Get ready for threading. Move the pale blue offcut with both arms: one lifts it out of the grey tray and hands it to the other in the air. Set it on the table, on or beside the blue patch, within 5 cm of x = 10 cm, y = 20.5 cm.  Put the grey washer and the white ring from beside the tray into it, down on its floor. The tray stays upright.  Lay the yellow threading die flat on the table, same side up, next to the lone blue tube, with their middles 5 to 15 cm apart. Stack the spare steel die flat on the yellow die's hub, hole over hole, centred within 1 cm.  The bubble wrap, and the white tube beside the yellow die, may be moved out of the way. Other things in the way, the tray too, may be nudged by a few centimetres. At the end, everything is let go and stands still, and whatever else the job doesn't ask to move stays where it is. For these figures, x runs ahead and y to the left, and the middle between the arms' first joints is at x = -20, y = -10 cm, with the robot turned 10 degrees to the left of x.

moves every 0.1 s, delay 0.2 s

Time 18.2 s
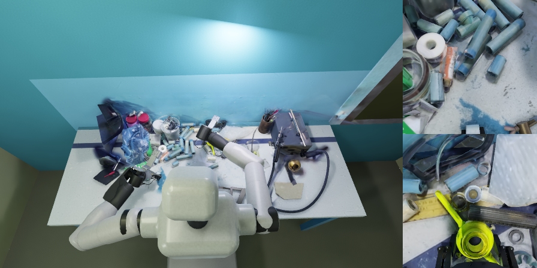C558 R515812428517594530587500450057e556730352 L433812372521590538588500452020e382737278

L500504501
L500503500
L500504500e497495505
L500500500
L500500500500500500490
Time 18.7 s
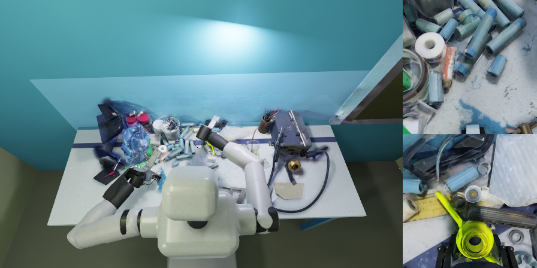C558 R515812428517594530587500450057e556730352 L433813373521590538588500452020e380735279

hold
hold
hold
hold
R500488500 L500500500500500500518
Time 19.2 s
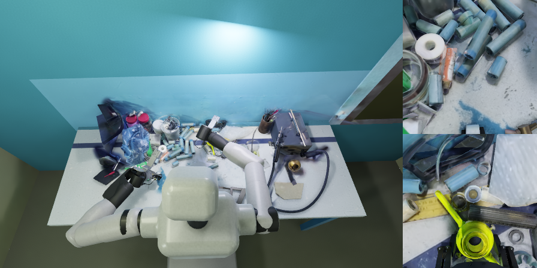C558 R515812428517594530587500450057e556730352 L433813373521590538588500452020e380734280

R500477500 L500500500500500500518
R498466500 L500500500500500500515
R497462497501499501490
R496471498
R492484488501493501490 L500492500e494490504
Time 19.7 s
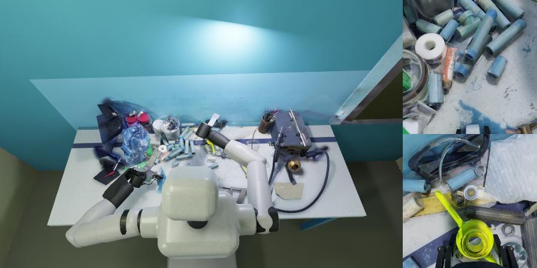C558 R514803427518594529587499451057e559727352 L433813373521590538588500452037e379734280

R488492475501488500490 L500483500e491485505
R489495476500489500490 L498482502
R489497476500489499490 L497481502
R487498472501488499490 L496478501
R485499471500488500490 L495478501
